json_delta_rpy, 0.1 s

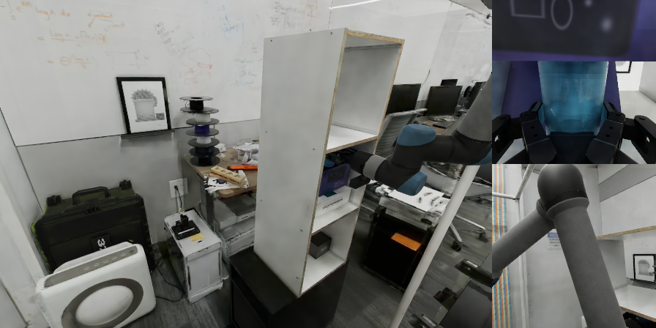R 681 -182 -62, 100 6 6, -6 100 0, 63. Camera 171 509 217, 77 -49 -40, -52 -85 3

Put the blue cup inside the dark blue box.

{"arm": {"position": {"x": 0.9, "y": 0.6, "z": -2.1}, "rotation": {"roll": -0.1, "pitch": 0.7, "yaw": 0.0}, "grip": 0.27}}
